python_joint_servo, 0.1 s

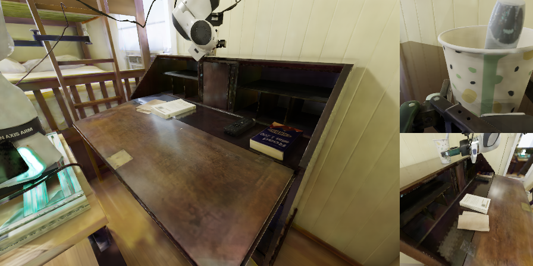R joints -23 26 13 -102 111 131 45, 803 -14 302, 81 58 -11, 58 -81 0, 84. Camera 86 -645 305, 62 62 -48, 71 -71 -1
arm.servo_j([-0.401, 0.453, 0.234, -1.779, 1.944, 2.283, 0.778])
arm.gripper.move(0.084)

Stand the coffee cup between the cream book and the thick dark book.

arm.servo_j([-0.402, 0.378, 0.235, -1.806, 1.912, 2.301, 0.840])
